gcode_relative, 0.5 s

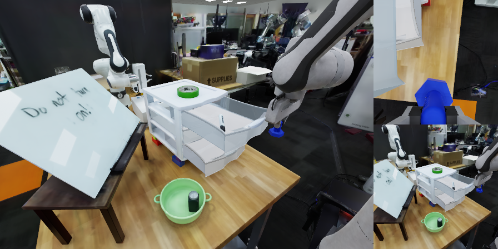R 331 -178 234, 0 0 -100, 11 -99 0, 21. Camera 74 387 536, 74 -45 -50, -54 -84 -3

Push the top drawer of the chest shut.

G91 G1 X73.8 Y8.0 Z-0.5 A0.0 B0.0 C0.0 S0.0
